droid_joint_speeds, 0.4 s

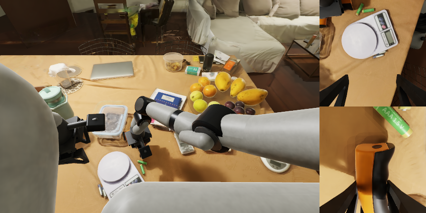R joints -27 -29 -37 -34 -129 -61 -43, 449 152 23, 5 -1 -100, -41 91 -3, 37. L joints -62 107 -82 -138 17 22 -45, 290 275 256, 6 -26 -96, -97 -25 1, 63. Torso joints 685. Base. Camera 63 59 669, 70 1 -71, 1 -100 0

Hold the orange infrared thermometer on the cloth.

[-0.13, 0.61, -0.55, -0.62, 1.12, 0.10, -0.45, 0.75, 0.00, 0.00, 0.00, 0.00, 0.00, 0.00, 0.00, 0.31, 0.000, 0.000, 0.000, 0.000]
